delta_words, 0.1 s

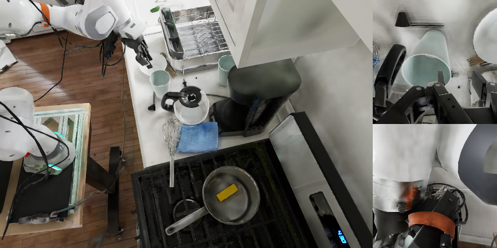R -159 783 673, 33 94 -8, -10 12 99, 42. Camera 958, 0 90 44, 100 0 0

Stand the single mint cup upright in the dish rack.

R right 10 away 12 cw 1 open 1
